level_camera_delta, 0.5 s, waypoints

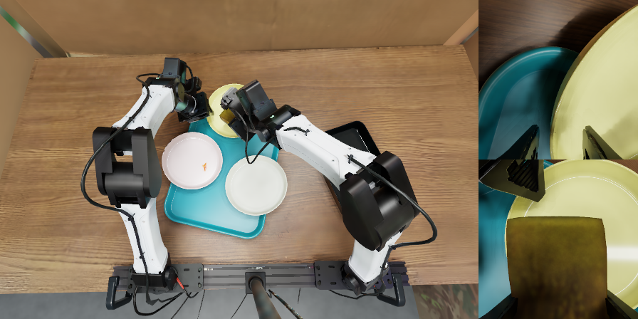R -13 688 364, -36 81 47, 67 -12 73, 48. L -121 747 420, 39 89 23, 90 -42 10, 31. Camera 788, -2 94 33, 100 2 0

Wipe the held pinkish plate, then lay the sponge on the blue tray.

R484459451500518512461 L469447470499499503501
